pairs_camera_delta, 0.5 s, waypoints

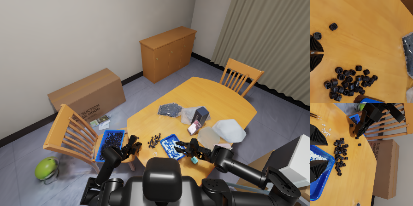R 161 322 965, -75 -2 66, 52 -64 57, 26. L -129 362 1114, 40 3 92, 83 41 -37, 3. Camera 1109, -1 -67 -75

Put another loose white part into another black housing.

R: position x=+0 y=+0 z=+0 grip=+1 | L: position x=-8 y=-9 z=+11 rotation rx=-3.9 ry=-1.2 rz=+2.4 grip=-3
